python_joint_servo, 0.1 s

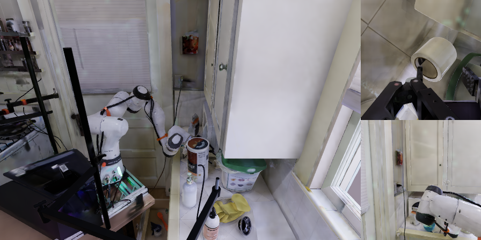R joints 38 74 -58 -134 17 206 135, 518 -373 59, 35 -81 -47, 56 -22 80, 58. Camera -361 -999 892, 60 65 -46, 73 -68 0
arm.servo_j([0.665, 1.293, -1.013, -2.345, 0.293, 3.593, 2.364])
arm.gripper.move(0.058)

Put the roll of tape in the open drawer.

arm.servo_j([0.648, 1.381, -1.027, -2.282, 0.289, 3.593, 2.339])
